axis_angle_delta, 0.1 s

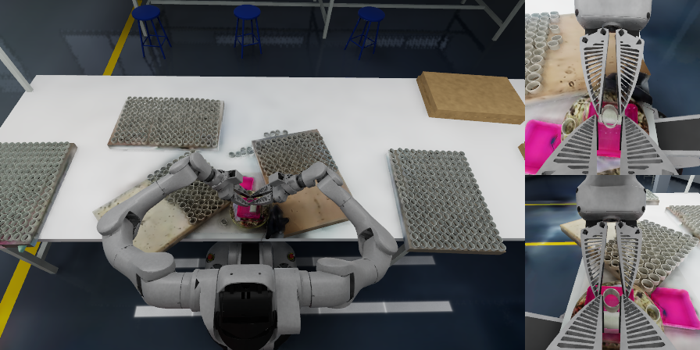R 465 -15 145, 0 79 -62, 100 0 0, 25. L 465 15 139, 0 -59 -81, -100 -1 1, 36. Camera -168 -18 1261, 57 -3 -82, -1 -100 2

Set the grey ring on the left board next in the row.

right position: -0.1 0.1 -0.1; rotation: 0.68 0.72 0.13 0.2; gripper: 2.1
left position: 0.0 -0.1 0.0; rotation: 0.37 0.81 0.45 0.2; gripper: 3.1
